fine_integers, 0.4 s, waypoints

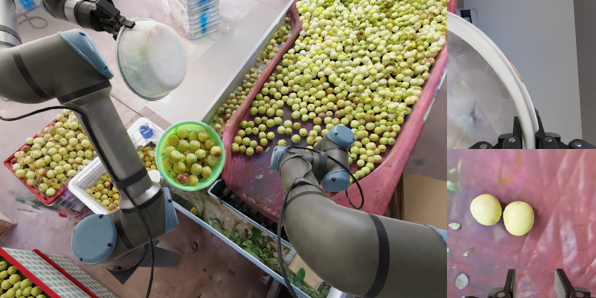R 564 -78 76, -25 7 -97, -27 -96 0, 40. L 478 553 525, 23 -97 9, -2 9 100, 13. Camera 146 -44 1049, 33 26 -91, 62 -79 0
56352,-7799,7624,-30541,4177,3974,4019,47832,55280,52541,14741,1726,1869,1286

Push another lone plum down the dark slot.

63325,-8142,7497,-30654,3553,4129,4010,47828,55299,52551,14729,1736,1883,3
